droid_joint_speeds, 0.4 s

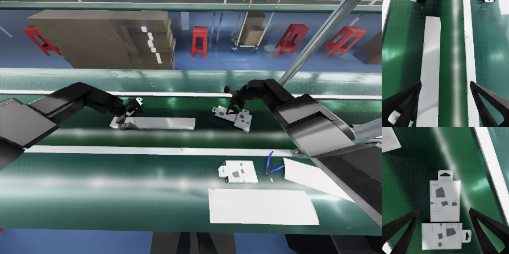R joints -48 25 38 -46 -30 59 54, 663 -219 86, 15 31 -94, 91 -41 1, 99. L joints 47 -52 -59 72 32 -71 -17, 522 277 138, 0 -58 -82, -100 -1 0, 98. Torso joints 39. Base. Camera 219 23 590, 51 0 -86, 0 -100 0

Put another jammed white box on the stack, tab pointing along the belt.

[-0.01, -0.11, 0.17, 0.36, 0.41, 0.00, -0.57, 0.00, 0.00, 0.00, 0.00, 0.00, 0.00, 0.00, 0.00, 0.00, 0.000, 0.000, 0.000, 0.000]
